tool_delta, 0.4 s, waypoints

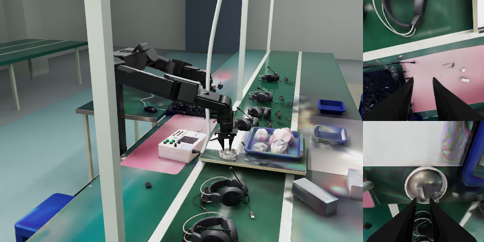R 216 704 1548, 7 100 -3, 96 -8 -27, 27. L 182 654 2148, 23 96 -13, -50 0 -87, 40. Camera 812, 0 34 94, 100 0 0

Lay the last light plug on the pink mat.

R501496509500502480502 L500500500500500500499
